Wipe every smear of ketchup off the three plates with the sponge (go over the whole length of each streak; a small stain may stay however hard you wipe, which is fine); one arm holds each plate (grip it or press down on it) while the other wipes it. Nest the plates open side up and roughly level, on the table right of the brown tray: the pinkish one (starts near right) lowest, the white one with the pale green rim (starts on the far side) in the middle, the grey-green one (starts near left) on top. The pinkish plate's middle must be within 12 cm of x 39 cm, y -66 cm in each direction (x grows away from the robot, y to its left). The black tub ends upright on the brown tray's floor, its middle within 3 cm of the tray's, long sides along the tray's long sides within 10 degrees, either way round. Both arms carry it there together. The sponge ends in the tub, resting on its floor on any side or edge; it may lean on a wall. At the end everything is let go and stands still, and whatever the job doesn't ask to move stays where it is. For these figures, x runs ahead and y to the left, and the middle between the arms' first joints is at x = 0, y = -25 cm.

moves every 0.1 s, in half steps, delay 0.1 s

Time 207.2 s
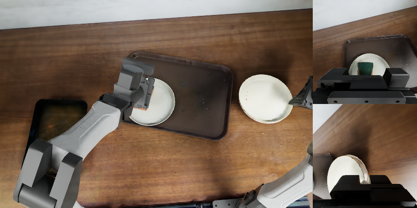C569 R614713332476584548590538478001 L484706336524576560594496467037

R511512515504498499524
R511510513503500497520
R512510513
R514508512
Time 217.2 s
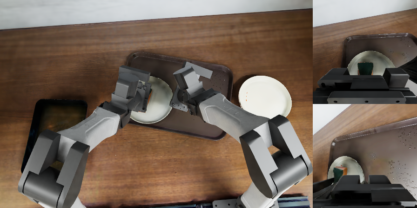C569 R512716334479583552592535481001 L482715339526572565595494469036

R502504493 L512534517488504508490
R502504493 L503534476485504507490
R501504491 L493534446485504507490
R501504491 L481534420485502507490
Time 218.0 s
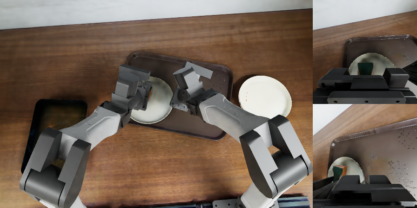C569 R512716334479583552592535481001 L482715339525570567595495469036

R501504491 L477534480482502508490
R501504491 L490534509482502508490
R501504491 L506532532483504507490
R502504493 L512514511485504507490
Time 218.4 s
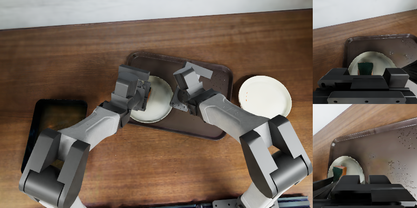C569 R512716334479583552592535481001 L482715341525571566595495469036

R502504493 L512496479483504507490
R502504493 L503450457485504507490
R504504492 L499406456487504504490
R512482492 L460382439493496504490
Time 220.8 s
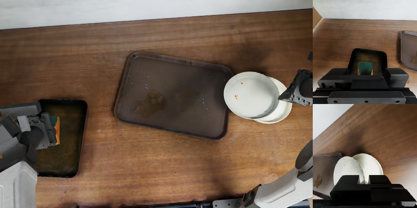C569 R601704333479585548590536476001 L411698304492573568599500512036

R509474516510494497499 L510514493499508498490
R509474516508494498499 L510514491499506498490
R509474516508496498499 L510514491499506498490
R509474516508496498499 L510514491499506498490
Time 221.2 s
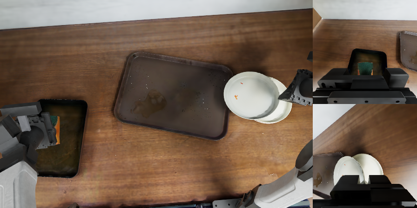C569 R601704333478585548591536478001 L411698304493573568599500511036

R509474516508496498499 L510514491499506498490
R509474516508496498499 L510514491499506498490
R509474516508496498499 L510514491
R509474516508496498499 L508510493
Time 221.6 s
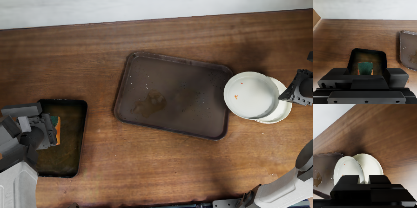C569 R601704333478585548591536478001 L411699303494573568599499510036

R509474516508496498499 L503504497
R509476514508498498499
R507484510
R503492503
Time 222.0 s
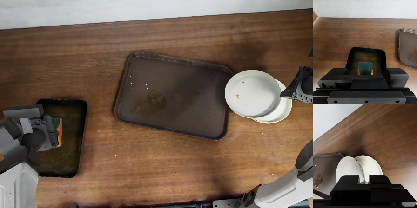C569 R602702334479584550592535480001 L412700303495573568600498508036

R501494502
R501494502
R501494502
R501494502
R501494502
R501494502
R503494501
R503494501
R503496501
R503496501
R501496502
R501496502
R501496502
R503496501
R525506500502500512499 L500520500
R548514499502500525499 L500540500
R568532497503500535499 L500556500
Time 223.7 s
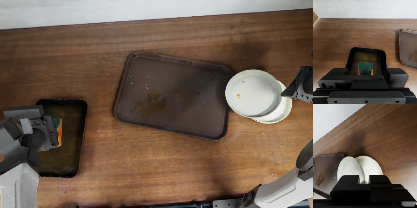C569 R604701335476583551590538481001 L412701302495572569600499508035

R568550489501498542499 L499560503
R531556486498494534499 L496556508
R501552489499492523499 L495550510
R481536493500492513499 L493536511
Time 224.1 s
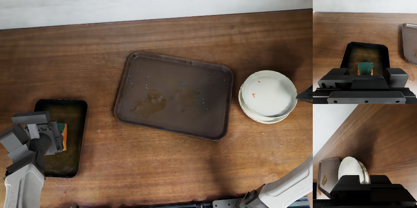C569 R618708334466578553583552477001 L413710301496573568600498508035

R477526501501492508499 L495526510
R479524500500494506524 L495514510503500501528
R480524498498496507524 L496508508500500500528
R482524497497496505520 L497510505497500499527
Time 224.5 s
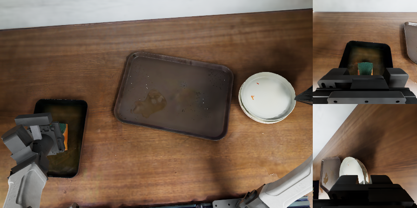C569 R617709334463576554582554480015 L412713302495572569600499508045

R484526497495496504500 L500512500495500497507
R486528494495496504500 L501512497
R486528494495496504500 L501512497
R486528494495496504500 L501512497
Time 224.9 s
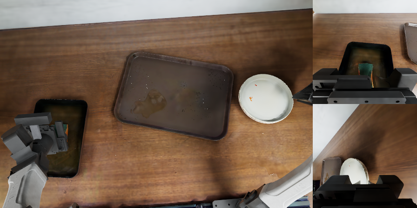C569 R617709334462575554581555481025 L412713303494571570600500508062

R486528494495496504500 L501512497
R486528494495498504500 L501512497
R487508494494498502513 L501494497
R489486493494498502513 L502474499
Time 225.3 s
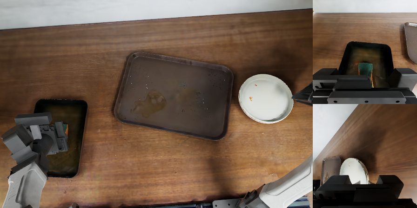C569 R617709334462575554581555481028 L412714302495572569600499508062

R493456490494498502511 L500438500
R496426489 L499408503
R474400491503492497500 L497392497
R444386490508488498500 L501400483
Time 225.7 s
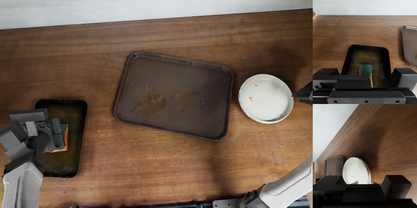C569 R616705334460575552580556480040 L411705304494571570600500508062

R389408487512478498500 L504438461491476492500
R344432493520468496500 L506468446489456485500
R312466491522460497500 L501490430488434481491
R315490498524460497500 L490498423489420478491
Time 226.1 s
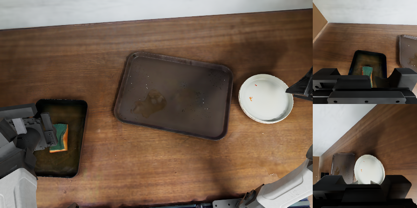C569 R600692332454573551582557492040 L410693302488570571598499518060

R335494509532464494500 L487508418489412478491
R345492516536468493500 L487520414488410476500
R345486520537470492500 L485528406488408476492
R342482523538472494500 L483528400488408476500
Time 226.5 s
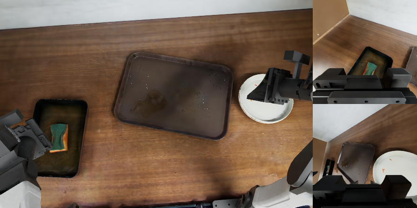C569 R570693329442568545580557517040 L407691293468572562585493552046

R339484522539472496496 L480528397491406478494
R341486521537474497500 L482528397491406480494
R341486521535476497500 L486532404491406480494
R343488523535478497500 L491534413491408480500
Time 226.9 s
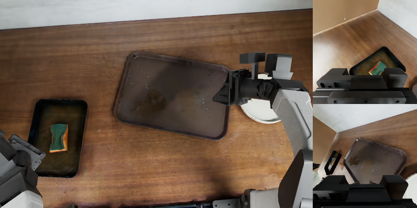C569 R541693328432562539574553542034 L403693281452576544556488582038

R346488524537480497500 L493534425491410480493
R345488522537480497500 L494536435492412482500
R344490525535482497500 L494546449493434485500
R342498525531482499500 L495552464495458491500
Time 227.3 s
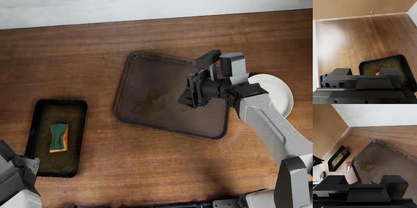C569 R514691327425557533562545564034 L401698273446581522519486597029

R340500530530482497500 L498538473497474497500
R336488538534482500500 L497524484497484499500
R332478539537480503500 L492504496501488502500
R329476536537480505500 L491500499501490504500
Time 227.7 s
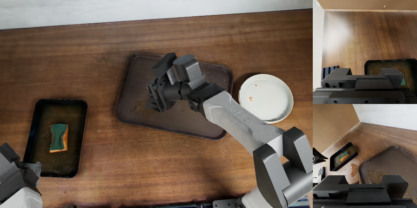C569 R487694326420556523549537579034 L402703269447583514508488599029

R331482531537478503500 L492502496499492503500
R330488527536476501500 L494502495499492503500
R331494522535476499496 L496502495499492503500
R332498520534476500500 L496502495499492503500
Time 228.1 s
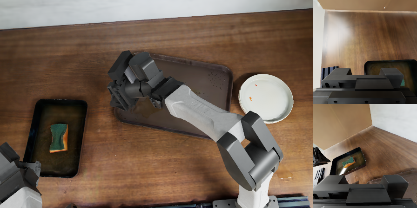C569 R458692328415551516533527591034 L401703269446583514507488599029

R352526518528478495500 L497502497501494502500
R369554519523480493500 L497502497500494500500
R418576520513490489500 L497502497500494500500
R457586518506498487500 L497502497500494500500
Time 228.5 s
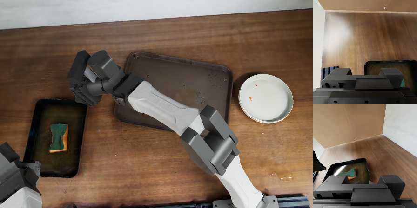C569 R432692330411545509517513598028 L401703269446583514506488599029

R491564511503504489500 L497502497
R497534511504506492500
R497508509505506496500
R497502509506506498500
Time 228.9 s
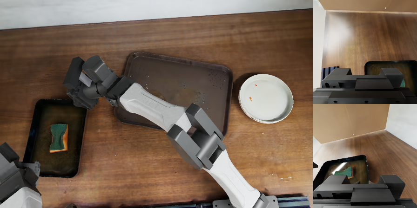C569 R429702331413549507516513598028 L401703269446583513506488599029

R497502509506506498500
R497502509506506498500
R497504509506506498500
R497502509506506498500
R496502508506504498500
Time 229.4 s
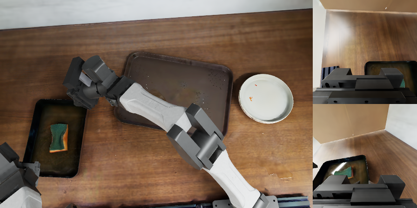C569 R429702331413549508516513598028 L401703269446583513505488599029

R495502506506504498500
R495502506
R495502506
R495502504
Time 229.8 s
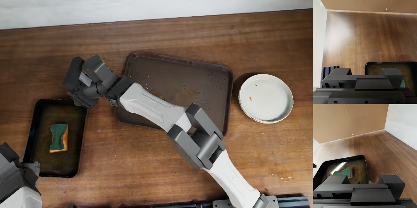C569 R429702332413549509517512598028 L401703269445583512504488599029

R495502504
R495500504
R495500504
R495500504
R495502504
R495500504
R494500502
R494500502
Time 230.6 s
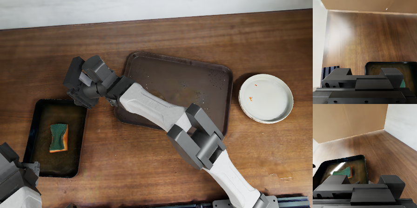C569 R430702332414550510518512598028 L400703269445583512504488599029

R494500500
R494500500
R494502500
R494500500
R489524504 L501520502
R483544505 L499536503
R482552508 L499540503
R480554509 L494532508
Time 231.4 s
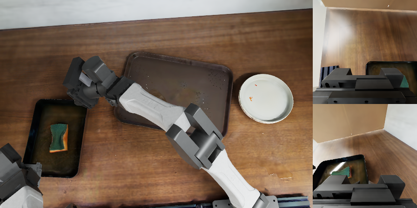C569 R429704333414550510518512598028 L401707268447584511504489599029

R478542509 L488520514504500505500
R473524513506502505500 L486516517506500506500
R476530510 L488512514504500505500
R480528509 L489510512504500505500
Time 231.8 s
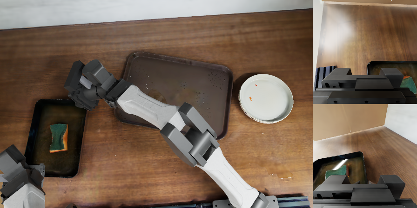C569 R428711334415551509518512598028 L401712268447584510503490599029

R482520508505502503500 L491506511
R482514508506502505500 L492506509
R480510509506502506500 L494508508
R480512509506502506500 L494510508
